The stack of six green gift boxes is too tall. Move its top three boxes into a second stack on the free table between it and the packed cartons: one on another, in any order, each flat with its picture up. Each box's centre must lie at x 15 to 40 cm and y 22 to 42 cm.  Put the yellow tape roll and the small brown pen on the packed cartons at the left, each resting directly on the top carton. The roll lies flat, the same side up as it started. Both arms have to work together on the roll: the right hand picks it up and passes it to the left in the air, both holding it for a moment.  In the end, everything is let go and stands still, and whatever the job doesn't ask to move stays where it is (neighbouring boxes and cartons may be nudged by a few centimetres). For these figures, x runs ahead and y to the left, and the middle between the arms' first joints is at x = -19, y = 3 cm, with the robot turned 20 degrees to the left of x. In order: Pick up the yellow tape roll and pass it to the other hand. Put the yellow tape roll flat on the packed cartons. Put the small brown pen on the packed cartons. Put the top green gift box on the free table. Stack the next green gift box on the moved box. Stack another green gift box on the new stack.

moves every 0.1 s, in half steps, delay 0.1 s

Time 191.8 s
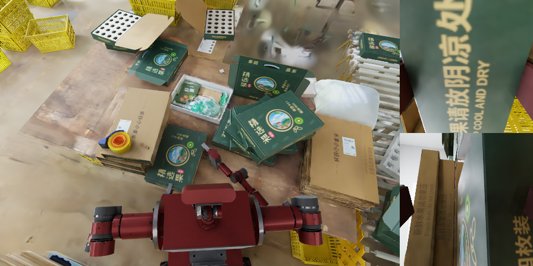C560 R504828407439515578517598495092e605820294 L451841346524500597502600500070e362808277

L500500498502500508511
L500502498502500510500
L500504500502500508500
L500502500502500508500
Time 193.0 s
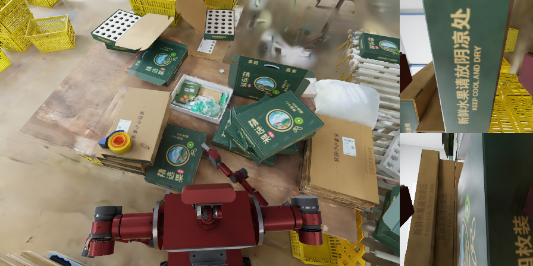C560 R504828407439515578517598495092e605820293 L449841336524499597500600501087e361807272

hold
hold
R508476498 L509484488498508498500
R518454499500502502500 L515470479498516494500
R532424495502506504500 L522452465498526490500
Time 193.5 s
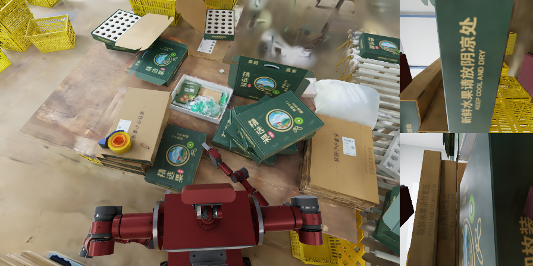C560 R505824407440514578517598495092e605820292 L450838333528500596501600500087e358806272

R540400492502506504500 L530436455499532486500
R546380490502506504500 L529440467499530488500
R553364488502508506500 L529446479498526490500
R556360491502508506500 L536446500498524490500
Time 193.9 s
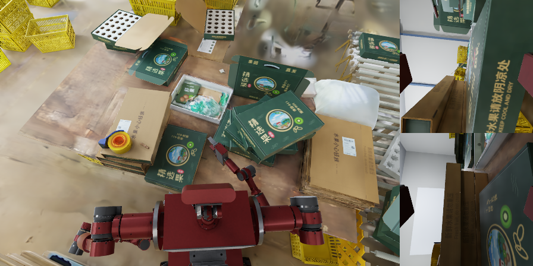C560 R515801406443511581514599496092e602821288 L456826326549497587510599497087e349800276

R556362491502508506500 L543444516496524490500
R561364489504510506500e449494514 L550438536496526490500
R565366489504510506500e447490530 L556436553496526490500
R571376487504508506500 L563432575495524488500
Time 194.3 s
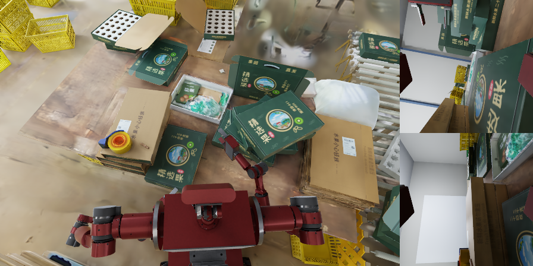C560 R528771403448508585509600497092e594820290 L467813330565495576518598492087e345796286

R577386485506508506500 L570430589495524488500
R585400484508508506500 L564438585496520492500e518484579
R591410484508508504500 L557448577498516494500e521486567
R601426483508508504500 L557454575498514496500
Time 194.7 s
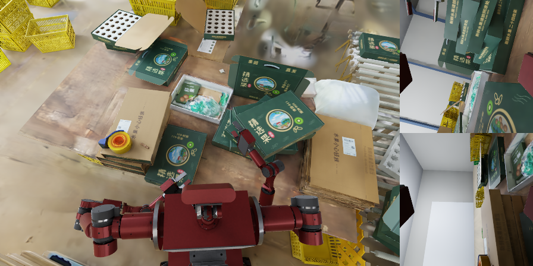C560 R546748400454502589505600500092e593817301 L481799348576493565523596484087e348791304

R605436479510508504500e544490538 L561456577500512498500
R613450479510508502500e557494515 L565458577502510498500
R617460477510506502500 L567460577502508500500
R631476474512508503500 L569464577502506502500
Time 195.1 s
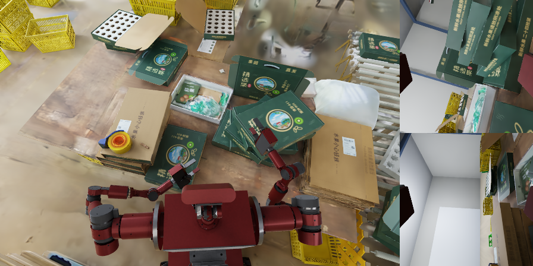C560 R570735396459494591502600508092e605815307 L494791364581492558523595481087e356788320

R643488472514508503500 L571464577504506504500
R656500469512510503500 L575468577508504506500e565486561
R664508467512514503500e554502378 L575470577508502506500e572486555
R646516469508518504500e513502396 L579474576508500508500
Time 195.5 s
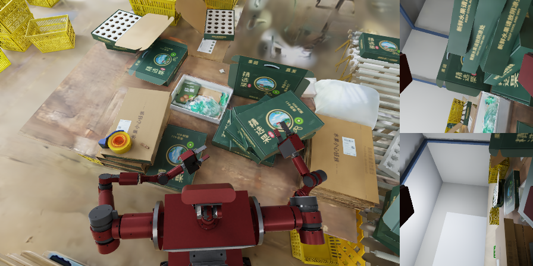C560 R602732389466483592501598518092e624816290 L510784382583493555519597484087e370784335

R631522472504522506500 L581474578512498511500
R605528477500526504500 L581476576510498510500
R589536482494528506500 L579478576509498512500
R565542485492532506500 L579478574511498513500e584470536
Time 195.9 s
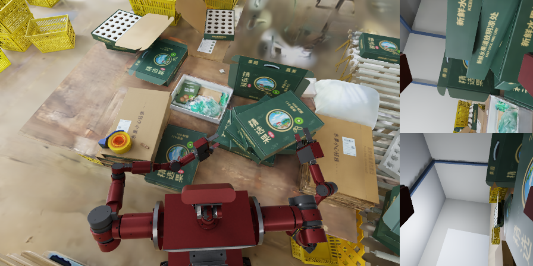C560 R626736384480480596501598520092e625816273 L524780397583496556512599490087e385778347

R545548488488536505500e417512482 L579478574512496511500e587476528
R537574490482546507500e366512494 L569482561508498508500
R535596490476556509500 L560484553508498508500
R520586493482540507500 L542488538508498506500
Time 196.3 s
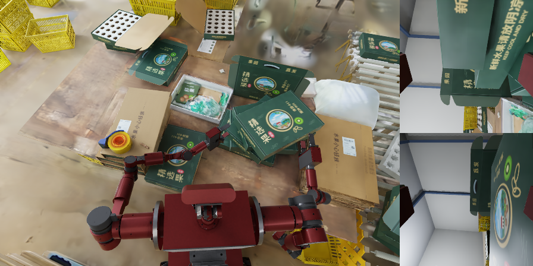C560 R640751381516493598502600507092e603818267 L542776414581499558503600498087e404770354

R510568498492522504500 L531490523504500504500
R506568502496512504500 L513496513
R502570504 L504498502
R502562504
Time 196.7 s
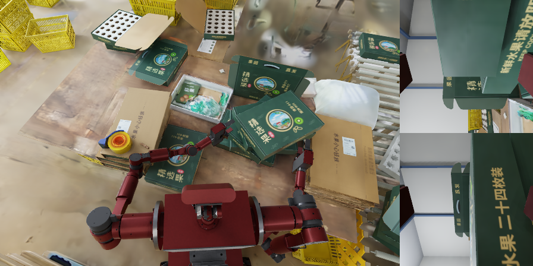C560 R642765381532499595500600501092e582815262 L547774419581499558500600501087e411767356

R502550504
R500524502
R500506500
hold
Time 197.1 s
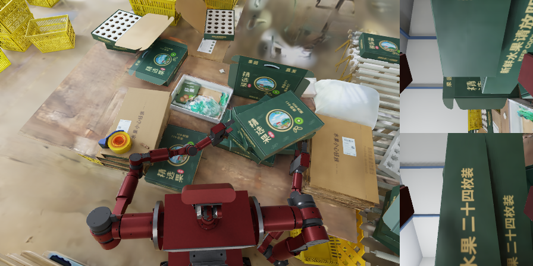C560 R642775382532500595499600500092e582813254 L547774419581499558500600501087e411767356

hold
hold
R497498518500500500495 L515502517
R494500538500500500495 L533504531
R496498550 L535500528
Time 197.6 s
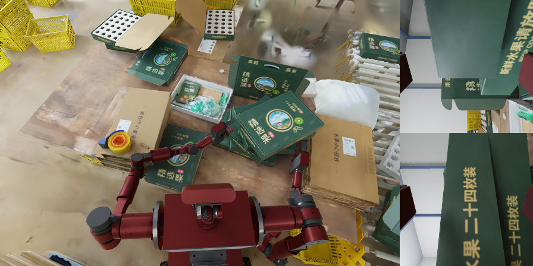C560 R642774384532500595499600501089e581814257 L549775422581500559500600500087e414767355

R496498554 L531500521
R500500544 L529500519
R505498532 L527498517
R507498526 L516498509502500500460
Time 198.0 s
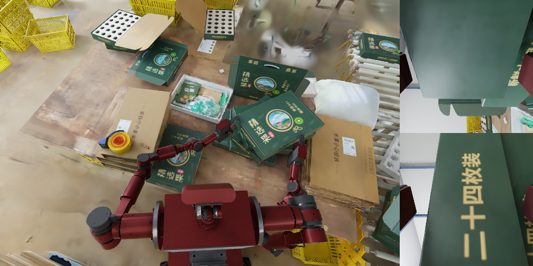C560 R642774393532499595499600501088e580816268 L555775426581500558500600500087e422766355

R507500524 L504500500502500502460
R503500514500502500460 L500500500500500500460
R502500504500500500460 L500498500500500500460
R500500500500500500460 L500500500500500500460
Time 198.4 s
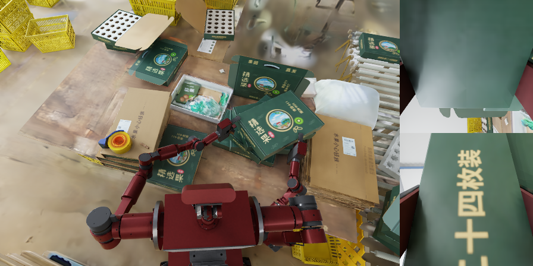C560 R643775398532500595499600500065e580816273 L557775427581500558500600500066e424765355

R500500500500500500460
R500500500500500500460
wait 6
R496478500498500498490 L496484498
R492456498494500498490 L490468496496500498490
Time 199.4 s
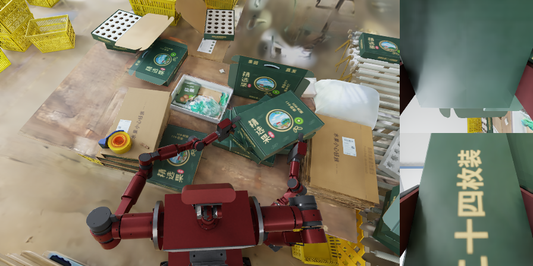C560 R643775398532500595500600500066e580816273 L557775427581500558500600500066e424765355

R484446497494500498490 L482462495494498496490
R478444497496498496490 L476460495496498498490
R454450496498494496490 L449470484496496498490
R430460497498492496490 L423478475498492496490
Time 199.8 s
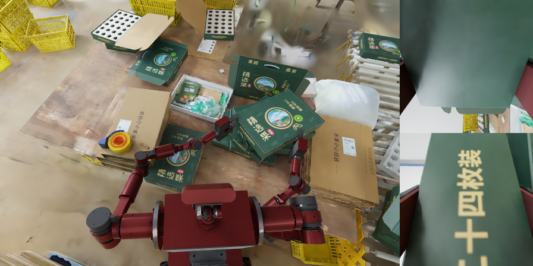C560 R638766397531505595501600494065e576815284 L552768425580501559502600495066e417763357

R412468500498490494490 L401484470498488496490
R400470500500488496490 L389486465498488496490
R396470499498488496490 L386490463498488496490e401518484
R394470499498488494490 L386490463498486496490e403526474
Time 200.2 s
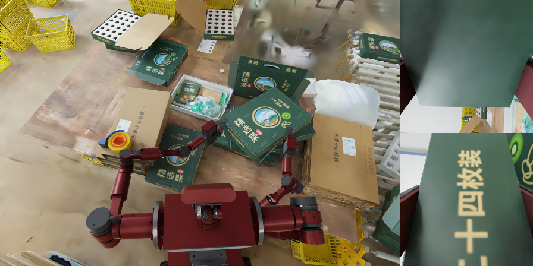C560 R619759397523507597505600492065e566812284 L530765417575500566506600493066e397761358

R394476499500486496490 L386492461498486496490
R394480499502486496490 L388494457500486498490
R394486499502484498490e448472454 L388498455502484498490
R396492499502484498490e456474450 L390500453502482498490
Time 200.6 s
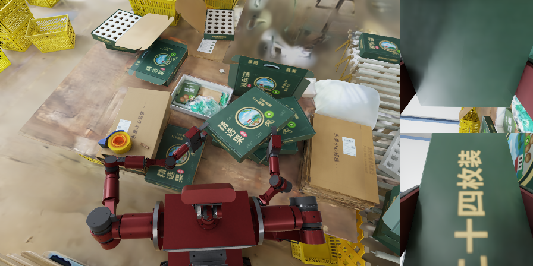C560 R596756397513507599508599492066e554807279 L506764408568499573509599493066e377767351

R398500501506482498490 L394506451504482500490
R398506501506482500490 L394508447506482500490e435548431
R400512502506482500490e505498444 L396514445506480502490e441554423
R400516502510480500490 L401518441506480502490
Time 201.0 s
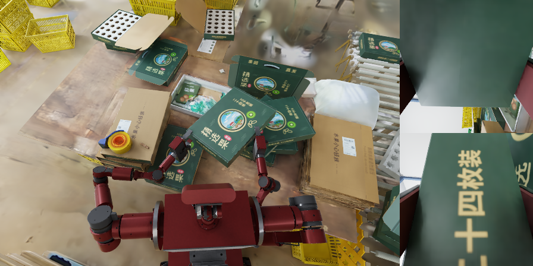C560 R573757398500504600510599496065e550804268 L483765397557496582510599498066e362775338

R400524502510478502490 L405522440510480504490
R400530504510478502490 L407530438510478504490
R404538502508478502490 L413536438508478504490
R408542500508478502490 L419540438506478504490
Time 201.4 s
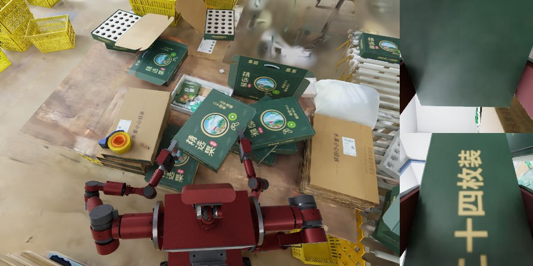C560 R553762399485498599508600503066e557807260 L464770385545492589509600505066e353783323

R418546500506482504490 L431544441504480504490e476536411
R426548499504484502490e546520502 L442548445502482504490e480532415
R436550499502484502490 L450550450502484504490
R442552497500484502490 L456550452500486504490
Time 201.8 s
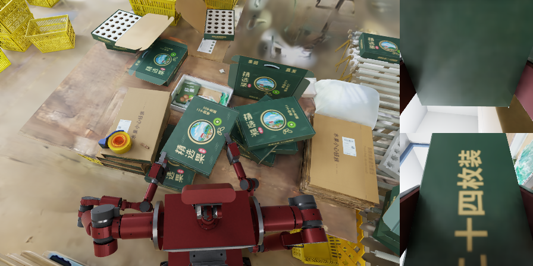C560 R535773399471494596505600508065e569812258 L448779373531490595505600509066e348791305

R446554496500486502490 L462552454498488504490
R450558496498488502490 L466554454498488504490
R454562496498488502490 L470558455496488502490
R456566494498486502490 L474560455496488502490
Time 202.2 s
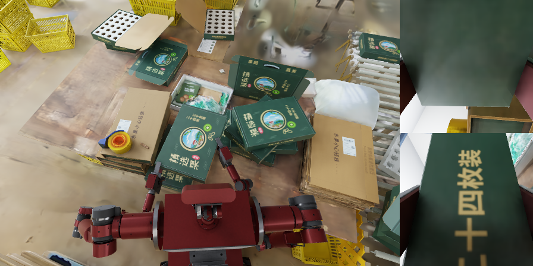C560 R521789398460495591502600506066e581817262 L438793361519492598502600507066e346795292

R458568494496486500490 L478562455496488502490
R458570494494488500490e541510528 L478564455494488502490e512520449
R458570492496488502490 L478562455494488504490e512518449
R458568492496488502490 L480560457494488504490
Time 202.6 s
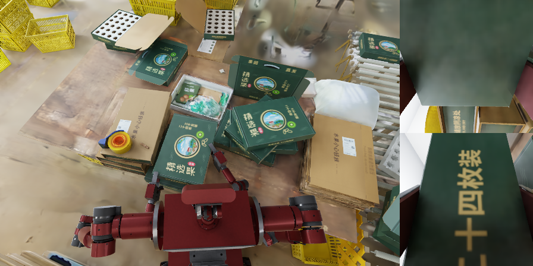C560 R512805396451499587501600502066e592820268 L433807352510497599501600503066e348799283

R466556496496490500490 L483550467496490502490
R472544497498494502490 L487542473498492502490
R482530499 L493530484
R490522500500498500490 L496522492
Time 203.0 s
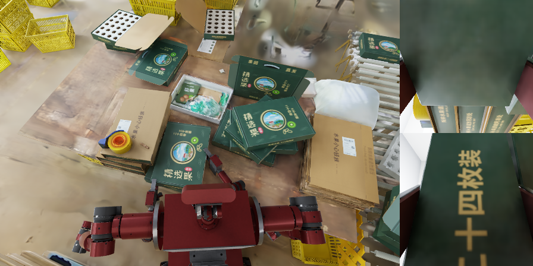C560 R505818395445501584500600499066e598821275 L429818345503500600500600500066e351801277

R494516502 L498520498
R498516502 L500522500
R498518502 L500520500
R498518502 L500518500
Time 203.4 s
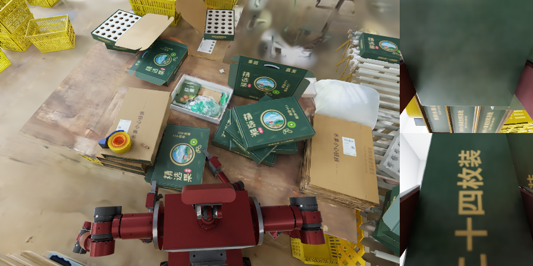C560 R504823395445501583501600499066e600821277 L428823344503500600500600500066e352802276

R498506500 L500510500
hold
hold
hold
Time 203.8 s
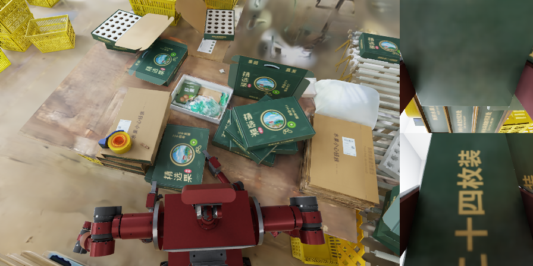C560 R504824395445501583501600500066e601821279 L428824344503499600500600501066e352802276

R498498500500500502519 L502500500498500500521
R498498500500500502519 L500500502498500500521
R500498500502498500510 L500500500500500500511
hold
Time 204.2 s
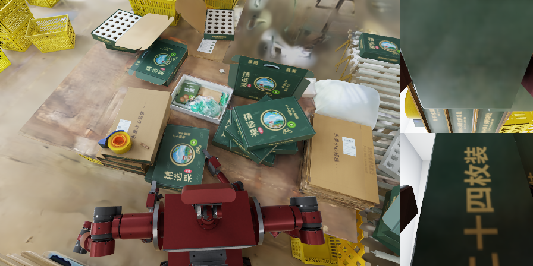C560 R503823395444500583499600500085e601821279 L429824344503500600500600500087e352802276

hold
hold
R500502500500500500507
R500502500500500500507
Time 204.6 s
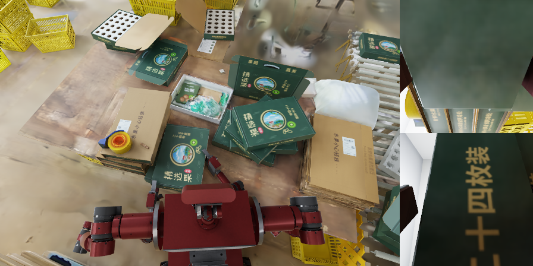C560 R503823395444499583499600500085e601821280 L429824344503499600500600501087e352802276

R509502486 L499500476
R519502473 L498500450
R528502459 L498502446
R530502451 L498502454
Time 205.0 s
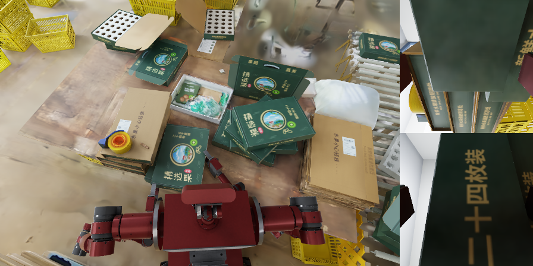C560 R505823393444499583499600501092e603821277 L429824340503499600500600501087e352802274

R526502461 L499500474
R519502473 L500500494
R509502486
hold
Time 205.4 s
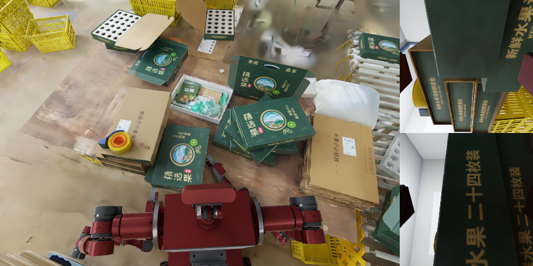C560 R510823384444499583499600500092e609821269 L428824333503500600500600500087e352802270

hold
hold
R518486497498504500500 L519484489502508498500
R536472494498506500500 L535468480504516496500
R559454489496508500500 L556450466506528492500
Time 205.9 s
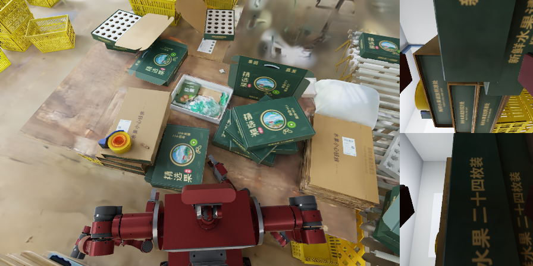C560 R513821384446499584499600500092e609820265 L431822332507498600501600502087e352802270

R577438485494510500500 L572436455509536488500
R595426478492514500500 L576432459508538490500
R607416475492516500500 L576432467508538490500
R615416475494518500500 L577434485506538490500
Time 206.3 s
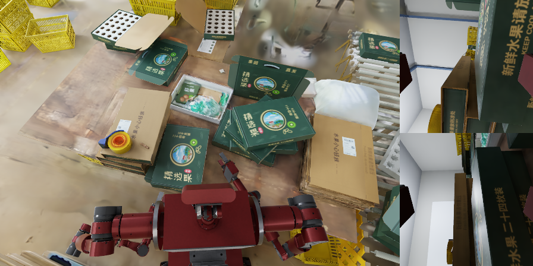C560 R532806381453503588499600496092e606816249 L447808323533491594510599506087e348800274

R619418479496520500500 L578436504506538490500e488486544
R619424481496522500500 L579434526506540490500e487482563
R621430483496526500500 L580434544504540490500
R621438487498528500500e440474463 L581436566504540490500
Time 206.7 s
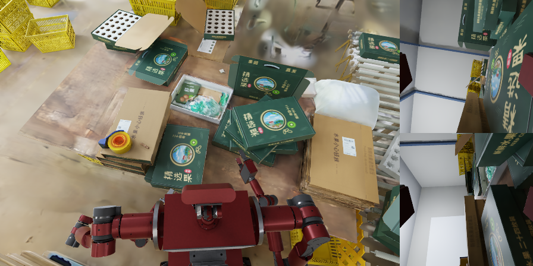C560 R558788376468506595499600493092e598809234 L465794325559484579519598506087e346796286

R621444489498530498500 L582436580504542492500
R628452496500536500500 L576444582502538494500
R634454504502538500500 L569454579502530496500
R634466514502540498500 L570462581502526498500
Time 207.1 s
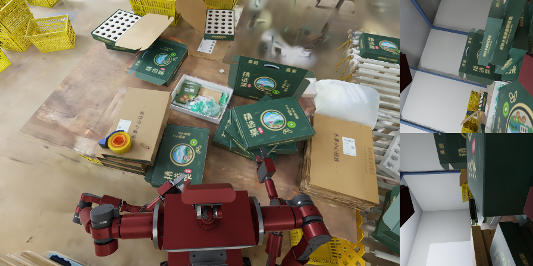C560 R586776375493507600498600493092e584805231 L482782341578480559526597499087e348787312

R633474524504540498500 L574466583500526498500
R631486536506540498500 L580472584498524500500e548456590
R628494546506542498500 L584478588500520502500e556458585
R624504552506542498500 L588486590498518504500
